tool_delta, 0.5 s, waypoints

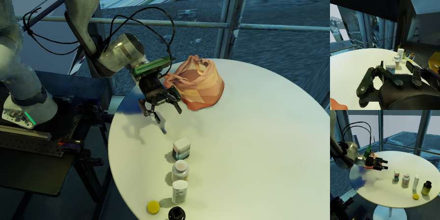R 20 710 554, 49 21 -85, -86 0 -50, 80. Camera 862, 0 77 64, 100 0 0

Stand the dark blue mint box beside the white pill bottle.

done
